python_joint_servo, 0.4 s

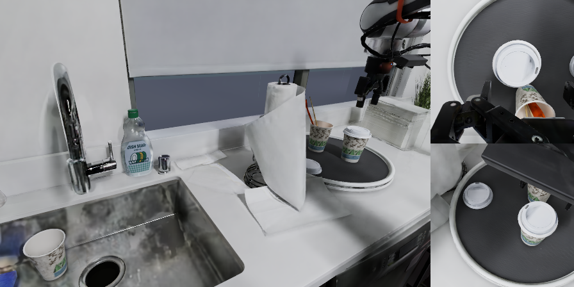R joints -8 32 -15 -74 9 106 -33, 677 -237 233, 0 0 -100, -15 99 0, 84. Camera 123 563 437, 84 -35 -41, -37 -93 3
arm.servo_j([-0.145, 0.563, -0.266, -1.298, 0.152, 1.856, -0.573])
arm.gripper.move(0.084)

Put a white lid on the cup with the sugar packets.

arm.servo_j([-0.144, 0.560, -0.266, -1.302, 0.152, 1.856, -0.573])
